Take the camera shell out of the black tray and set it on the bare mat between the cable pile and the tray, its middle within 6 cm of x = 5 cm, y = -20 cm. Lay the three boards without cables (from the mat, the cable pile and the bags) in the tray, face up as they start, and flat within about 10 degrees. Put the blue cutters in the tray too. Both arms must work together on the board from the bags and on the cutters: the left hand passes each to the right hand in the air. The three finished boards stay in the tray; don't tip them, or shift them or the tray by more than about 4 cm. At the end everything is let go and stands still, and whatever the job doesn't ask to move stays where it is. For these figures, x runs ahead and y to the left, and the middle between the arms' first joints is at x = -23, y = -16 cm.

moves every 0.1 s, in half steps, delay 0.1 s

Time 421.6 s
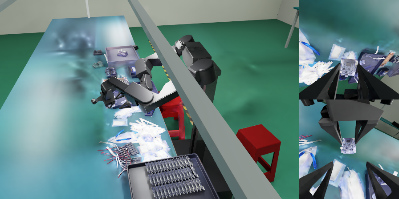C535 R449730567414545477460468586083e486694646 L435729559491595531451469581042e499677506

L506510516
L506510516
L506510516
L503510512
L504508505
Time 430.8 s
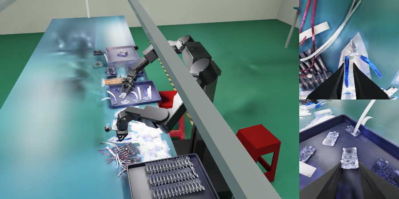C535 R451765649462559428412500547042e516683710 L456767517484599497474499597021e520690481

R500460500 L502458497503504502491
R500420493502506504500 L493424520508510506491
R498392489504508505500 L487396528511512508491
R502374442500506510500 L469386567513514512491
R508384403502508511500 L466396599514514515491
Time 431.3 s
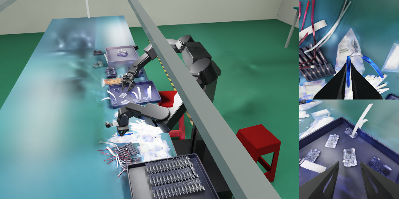C535 R451756651457564436416498554053e520678715 L458757522486599502477495597010e520686480

R532414360500502507500 L472414621516518512491
R540432342498498506500 L474420646517522510491e454504551
R538442338496498505500 L471424622513518512491e459504550
R537442339496498505500 L474432602513514512491
R534442350500500507495 L485448568510510507491
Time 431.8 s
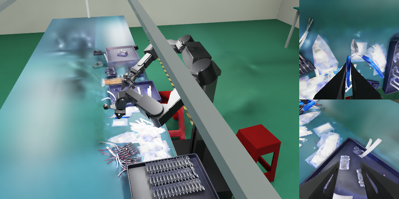C535 R455743623449567446422491562053e515680710 L453743547481597515488483598010e512685488

R533442351500502507495e438556418 L483450552507506507491
R536442351500502507495e435554402 L485458528504504508491
R533444354498502506500 L488468516503504507491
R524460374499500504500 L492474504501502506491
R507466394502500504500 L492474504
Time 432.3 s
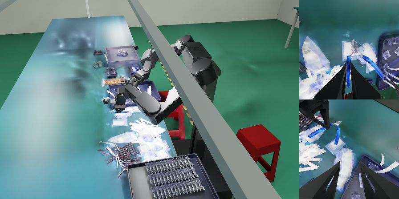C535 R460733591442567454428485568048e500692688 L451740555481596518491480597010e509685492

R481474434502504504500 L492474504501502506491
R464484464501504506500 L492474504501502506491
R468496497502506504500 L494478505
R478496506 L496486502
R490490503 L500494500
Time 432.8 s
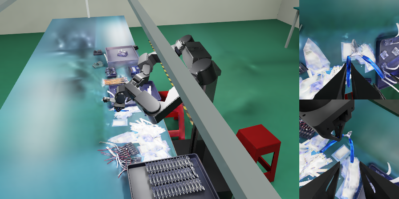C535 R459731578441567455429483569048e493694674 L450737555479596519492479597010e509684492

R493490503
R493490503
R493490503
R493490503
R496494502
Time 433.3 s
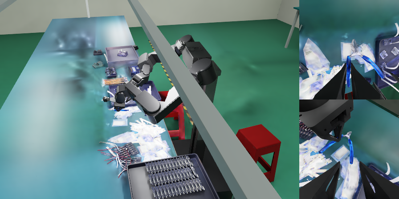C535 R458730578440566455430483569048e493694674 L451736556479596519492479597010e509684492

hold
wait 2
R490504493500498500500
R479510485
R469514485
R472514480500500497500
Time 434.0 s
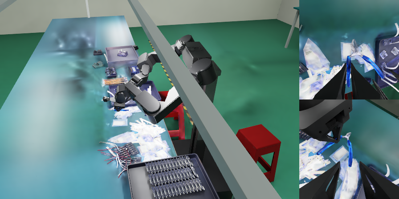C535 R456731577440566455429482568048e492693673 L451736556479596519492479597010e509684492

R482506487
R488500496
R494496498
R497498498
R497498498
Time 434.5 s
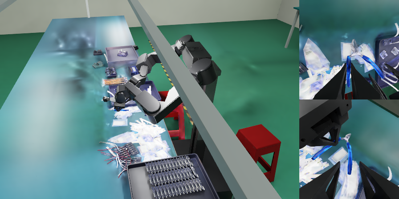C535 R453733575441567455429482568048e492693671 L451736556479596519492479597010e509684492

R497498498
R497498498
hold
hold
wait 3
R500500500500500500460
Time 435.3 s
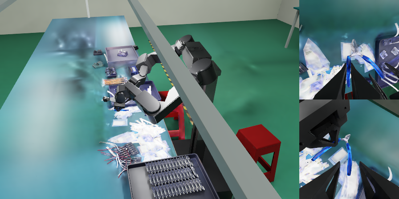C535 R453732575441567455429483568048e491693671 L451736556479596519492479597010e509684492

R501500498500500500460
R501500498500500500467
R500500500500500500487
R502500501502498501491
R502500501502498501491
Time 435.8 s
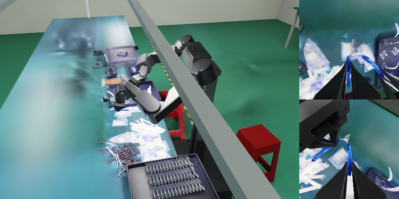C535 R453732575441567455429483568009e491693671 L451736556479596519492479597010e509684492

R502500501500500500491
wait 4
L500502500500500500521
L500502500500500500521
L500502500500500500517
hold
hold
hold
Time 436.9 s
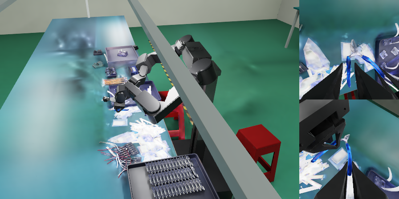C535 R452732575441567455429482568009e492694671 L451736556479596519492479597029e509683492

hold
R511508513500504500492 L502486494
R522518528498506499492 L504470488
R531518559496510499492 L504448471
R535520589496514499492 L504438444
R534512613494518498492 L502452422
R534504621491520499492 L503468421
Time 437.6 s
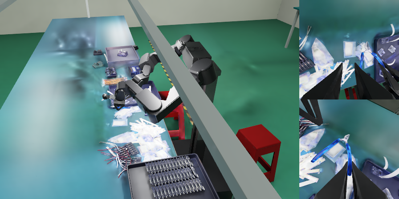C535 R456735585437566459435484574009e496696678 L452729552480596520493479597029e510679488

R535498623490520500492 L506482440
R533496622490520500492 L503484455
R535498623491520499492 L501488481
R533500625491522499492 L500492493
R532500627491522499492 L501496496e501482496
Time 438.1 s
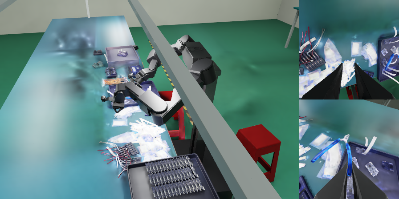C535 R463737620429563468452490587009e516694705 L452724539479596519492479597029e516675480

R531498625493522500492 L501496496e501480496
R529496627493522500492 L499496487
R529498624493522500492e592442564 L503504492
R528500629494522501492e588434556 L504506501
R529504627494522498492 L504506501
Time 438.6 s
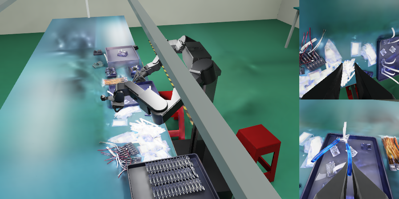C535 R469738649425561477469497595009e536684722 L451723539478596520492478597029e516673479

R522538614498520499492 L503504500
R512570597500516503492
R508610557501512496492
R505618533505508494492
R499596504
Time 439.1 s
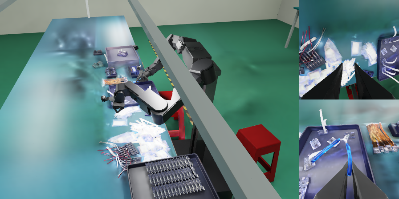C535 R474751672422560485482502598009e547676728 L452724539479596520492478597029e516672479

R503576502
R503550510 Le498488499
R502534511 Le498488499
R502518504 L497498498
R504512501
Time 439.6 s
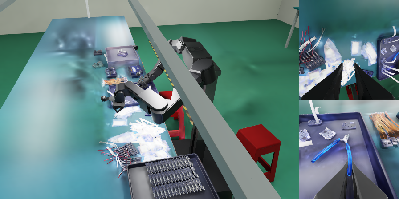C535 R474764672422561486483502599009e546686725 L452723539479596520492478597029e516671479

R502508501
R503508500
R503506500
R503506500
R503506500
R502504501
hold
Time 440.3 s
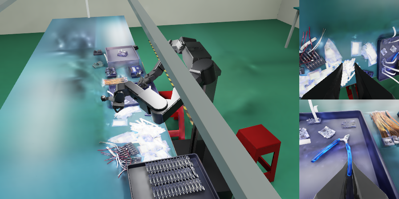C535 R474765672422561486483502599009e546686725 L452723539479596520492478597029e516671479

hold
hold
R500500500500500500520
R500500500500500500520
R500500500500500500516
hold
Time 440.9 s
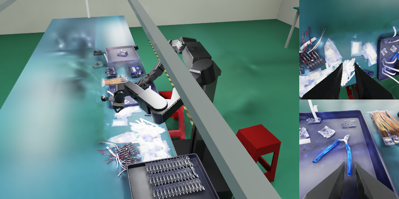C535 R474765672422561486483502599026e546686725 L452724539479596520492478597029e516671479

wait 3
R500486500
R500470500
R498440499
R500416497
R494406495
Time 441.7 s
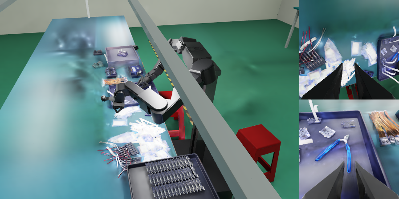C535 R476761673423563487484501599027e546683726 L452724539479596520492478597030e516671479

R490406490496498505500
R491426489496498505500
R494442491
R496466492
R495476494
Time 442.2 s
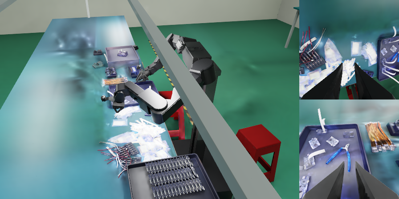C535 R475748673423562486483501599027e548674728 L452724539479596520492478597030e516671479

R494482498
R495484496
R494484498
R494486498
R497492500
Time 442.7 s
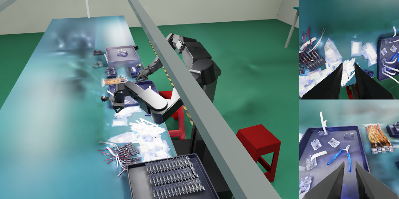C535 R475746672422561486483502599027e548673729 L452724539479596520492478597030e516671479

hold
hold
hold
hold
hold
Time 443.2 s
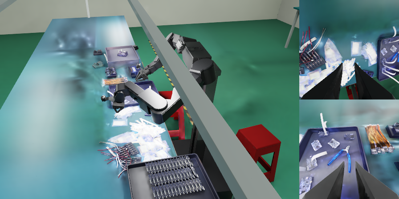C535 R474745673422561486483502599027e548672729 L452724539479596520492478597030e516671479

hold
hold
hold
hold
hold
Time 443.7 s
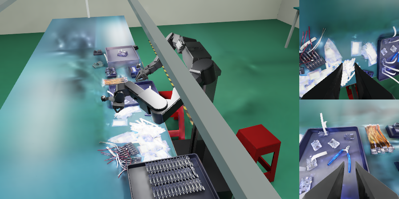C535 R474745673422561486483502599027e548672729 L452724539479596520492478597030e516671479

hold
hold
hold
hold
hold
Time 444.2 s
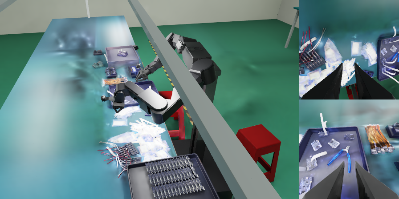C535 R474745673422561486483502599027e548672729 L452724539479596520492478597030e516671479

done
